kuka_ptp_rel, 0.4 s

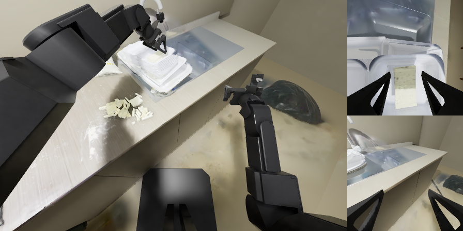R joints -1 9 -5 -106 -10 2 33, 587 -268 82, 96 -1 -26, -1 -100 0, 99. L joints 76 -10 -62 24 73 -32 -66, 791 94 141, 21 -44 -87, -68 -71 20, 70. Torso joints 14. Base. Camera 218 25 461, 50 0 -87, 0 -100 0

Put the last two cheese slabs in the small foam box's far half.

L: PTP_REL {A1 -0.01, A2 -0.55, A3 0.00, A4 1.31, A5 0.04, A6 1.08, A7 -1.63}
L: GRIP(70.2)
